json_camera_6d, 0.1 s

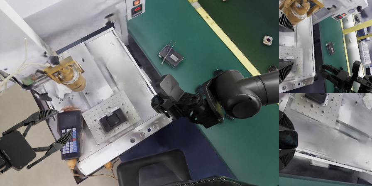R 72 28 693, -43 -7 90, 62 -75 24, 37. L -211 80 489, 59 -44 68, 59 81 2, 59. Camera 754, 0 -25 -97
{"right": {"position": [0.072, 0.028, 0.693], "rotation": [-0.653, -0.661, -0.369, 0.621, -0.746, 0.239], "gripper": 0.037}, "left": {"position": [-0.211, 0.080, 0.489], "rotation": [0.555, -0.386, -0.737, 0.587, 0.810, 0.018], "gripper": 0.059}}

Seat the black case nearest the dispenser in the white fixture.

{"right": {"position": [0.021, 0.035, 0.693], "rotation": [-0.759, -0.461, -0.460, 0.388, -0.887, 0.248], "gripper": 0.026}, "left": {"position": [-0.211, 0.080, 0.489], "rotation": [0.555, -0.386, -0.737, 0.588, 0.809, 0.019], "gripper": 0.060}}
